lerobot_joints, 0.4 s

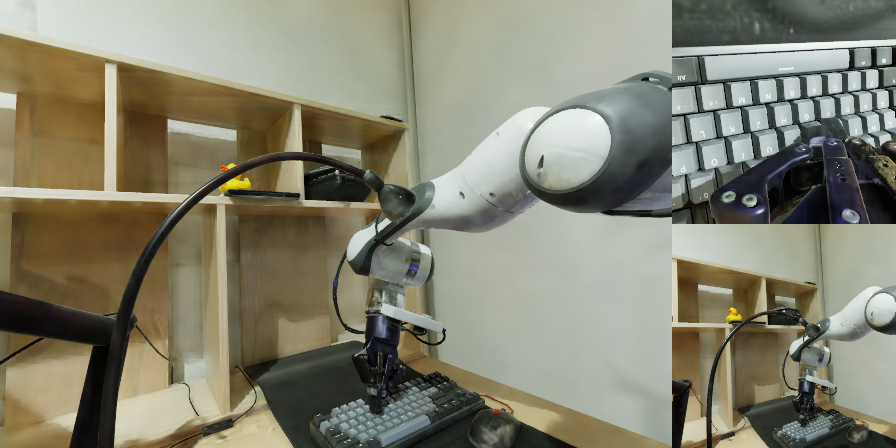R joints -14 62 2 -57 19 101 -15, 699 -67 55, -22 41 -89, 15 91 39, 0. Camera 239 328 370, 82 -57 7, -57 -82 -5
{"j1.pos": -13.8, "j2.pos": 62.2, "j3.pos": 1.7, "j4.pos": -56.8, "j5.pos": 19.0, "j6.pos": 100.5, "j7.pos": -14.9, "grip.pos": 0}

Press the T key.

{"j1.pos": -13.9, "j2.pos": 62.1, "j3.pos": 1.7, "j4.pos": -56.2, "j5.pos": 18.4, "j6.pos": 99.5, "j7.pos": -13.9, "grip.pos": 0}
